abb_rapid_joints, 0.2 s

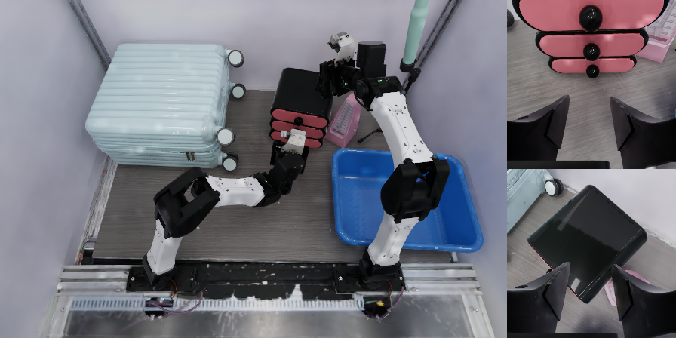R joints 7 107 106 -31 -20 -11, 515 -189 275, 76 44 -48, 50 -87 -1, 55. L joints -58 116 70 27 -42 -11, 374 -88 116, 94 -24 -26, -26 -97 -2, 55. Camera -172 15 956, 50 2 -87, 0 -100 -2
T_ROB_R: MoveAbsJ [6.6,106.6,106.4,-31.0,-20.2,-11.2], vmax, fine, tool0;
T_ROB_R: g_MoveTo 54.6;
T_ROB_L: MoveAbsJ [-57.9,115.7,69.6,27.4,-41.5,-11.1], vmax, fine, tool0;
T_ROB_L: g_MoveTo 55.3;

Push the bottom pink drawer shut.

Stop;
